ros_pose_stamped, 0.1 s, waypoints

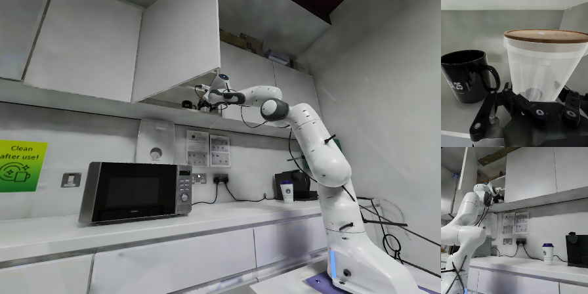R 688 276 720, 97 8 -23, 9 -100 1, 82. Camera -367 600 134, 89 -38 25, -39 -92 -3
pose: {position: {x: 0.6884, y: 0.2763, z: 0.7203}, orientation: {x: -0.782, y: -0.036, z: -0.621, w: 0.024}}
gripper: {position: 0.0816}

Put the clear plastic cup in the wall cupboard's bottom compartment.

pose: {position: {x: 0.6864, y: 0.2778, z: 0.7193}, orientation: {x: -0.785, y: -0.036, z: -0.618, w: 0.027}}
gripper: {position: 0.0410}
